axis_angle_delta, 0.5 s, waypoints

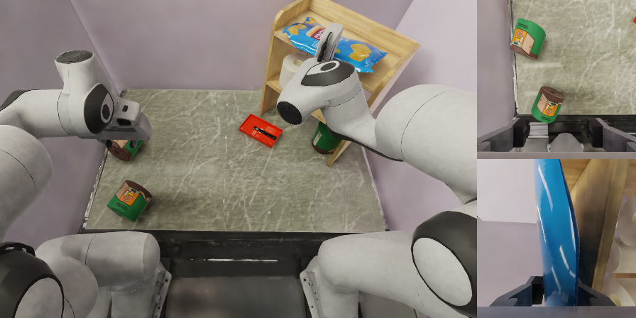R 532 -259 484, 85 -52 -4, -5 0 -100, 21. L 326 343 315, -9 1 -100, -2 -100 -1, 59. Camera -102 18 952, 51 -3 -86, -1 -100 3

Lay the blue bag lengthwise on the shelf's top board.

right position: 1.2 0.3 -0.2; rotation: 0.85 -0.53 -0.06 1.5; gripper: 1.9
left position: 0.0 0.0 0.0; gripper: 6.0
